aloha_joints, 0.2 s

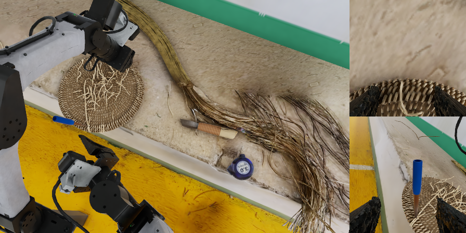R joints 74 131 75 48 6 -18, 196 268 110, 39 91 -14, 88 -33 33, 56. L joints 1 124 91 -38 3 9, 485 316 23, 33 -5 -94, -16 -99 0, 55. Camera 153 2 749, 30 13 -94, 40 -92 0
[0.011, 2.157, 1.596, -0.670, 0.048, 0.150, 0.59, 1.284, 2.283, 1.308, 0.835, 0.108, -0.316, 0.59]

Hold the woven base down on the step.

[0.026, 2.138, 1.564, -0.770, 0.041, 0.173, 0.59, 1.275, 2.312, 1.323, 0.825, 0.100, -0.321, 0.58]
